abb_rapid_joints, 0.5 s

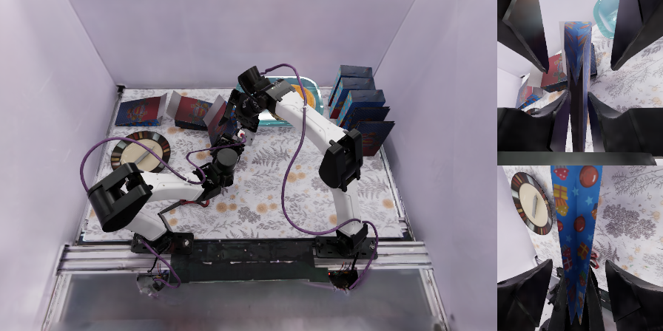R joints 41 121 119 -53 -13 56, 347 88 205, 28 53 -80, -9 -82 -57, 66. L joints -54 81 32 39 -52 26, 319 114 175, 99 -2 -12, -9 -82 -57, 24. Camera -220 27 942, 49 0 -87, 2 -100 1
T_ROB_R: MoveAbsJ [41.4,120.5,119.1,-53.0,-12.8,55.9], vmax, fine, tool0;
T_ROB_R: g_MoveTo 66.3;
T_ROB_L: MoveAbsJ [-53.9,81.4,31.8,38.6,-51.6,26.4], vmax, fine, tool0;
T_ROB_L: g_MoveTo 23.5;

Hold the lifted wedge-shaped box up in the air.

T_ROB_R: MoveAbsJ [41.4,121.3,119.6,-52.2,-12.4,55.9], vmax, fine, tool0;
T_ROB_R: g_MoveTo 0.0;
T_ROB_L: MoveAbsJ [-53.8,81.6,31.8,38.4,-51.2,26.4], vmax, fine, tool0;
T_ROB_L: g_MoveTo 0.0;
